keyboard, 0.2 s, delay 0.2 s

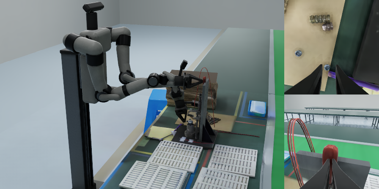R 303 529 1648, 100 -1 -9, -9 -1 -100, 4. L 252 833 1833, 26 96 -5, -17 -1 -99, 19. Base. Camera 868, 0 34 94, 100 0 0

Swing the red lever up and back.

R> d1 r3 w1
